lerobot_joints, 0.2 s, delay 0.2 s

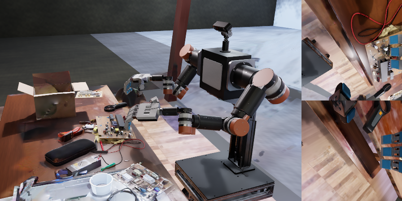R joints 128 -89 35 90 -55 -100 -113, 552 -435 95, 0 0 -100, -31 95 0, 88, tips -100 -49 145, -130 -155 145, -102 -173 142, -73 -186 139. L joints -132 -81 -73 61 -75 -36 -151, 662 141 133, -36 -35 -87, 93 -16 -32, 124, tips -103 41 146, -145 186 137, -116 205 135, -85 217 135. Torso joints 493. Base. Head 0 40. Camera 1221 1646 838, -34 -88 -34, -93 36 0
{"right_j1.pos": 127.8, "right_j2.pos": -88.6, "right_j3.pos": 35.2, "right_j4.pos": 89.9, "right_j5.pos": -54.8, "right_j6.pos": -100.3, "right_j7.pos": -113.1, "right_grip.pos": 62, "right_thumb_x.pos": -100.3, "right_thumb_y.pos": -48.9, "right_thumb_z.pos": 144.9, "right_index_x.pos": -129.9, "right_index_y.pos": -155.4, "right_index_z.pos": 144.7, "right_middle_x.pos": -102.4, "right_middle_y.pos": -172.5, "right_middle_z.pos": 142.0, "right_ring_x.pos": -72.6, "right_ring_y.pos": -186.2, "right_ring_z.pos": 139.4, "left_j1.pos": -131.7, "left_j2.pos": -81.4, "left_j3.pos": -72.9, "left_j4.pos": 61.4, "left_j5.pos": -75.2, "left_j6.pos": -35.8, "left_j7.pos": -150.8, "left_grip.pos": 86, "left_thumb_x.pos": -103.3, "left_thumb_y.pos": 41.1, "left_thumb_z.pos": 146.0, "left_index_x.pos": -144.9, "left_index_y.pos": 186.5, "left_index_z.pos": 137.0, "left_middle_x.pos": -116.3, "left_middle_y.pos": 204.5, "left_middle_z.pos": 135.4, "left_ring_x.pos": -84.5, "left_ring_y.pos": 216.9, "left_ring_z.pos": 134.8, "t1.pos": 493.3, "forward.pos": 0.0, "left.pos": 0.0, "turn_left.pos": 0.0, "pan.pos": 0.1, "tilt.pos": 39.9}

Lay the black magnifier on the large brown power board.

{"right_j1.pos": 127.8, "right_j2.pos": -88.6, "right_j3.pos": 35.2, "right_j4.pos": 89.9, "right_j5.pos": -54.8, "right_j6.pos": -100.3, "right_j7.pos": -113.1, "right_grip.pos": 63, "right_thumb_x.pos": -100.7, "right_thumb_y.pos": -49.2, "right_thumb_z.pos": 144.8, "right_index_x.pos": -129.5, "right_index_y.pos": -154.8, "right_index_z.pos": 144.8, "right_middle_x.pos": -102.0, "right_middle_y.pos": -172.1, "right_middle_z.pos": 142.1, "right_ring_x.pos": -72.7, "right_ring_y.pos": -186.4, "right_ring_z.pos": 139.4, "left_j1.pos": -131.7, "left_j2.pos": -81.4, "left_j3.pos": -72.9, "left_j4.pos": 61.4, "left_j5.pos": -75.2, "left_j6.pos": -35.8, "left_j7.pos": -150.8, "left_grip.pos": 86, "left_thumb_x.pos": -103.4, "left_thumb_y.pos": 40.7, "left_thumb_z.pos": 146.1, "left_index_x.pos": -144.7, "left_index_y.pos": 186.1, "left_index_z.pos": 137.1, "left_middle_x.pos": -116.3, "left_middle_y.pos": 204.5, "left_middle_z.pos": 135.4, "left_ring_x.pos": -84.4, "left_ring_y.pos": 216.6, "left_ring_z.pos": 134.9, "t1.pos": 493.3, "forward.pos": 19.2, "left.pos": -0.6, "turn_left.pos": 0.1, "pan.pos": 0.0, "tilt.pos": 40.0}
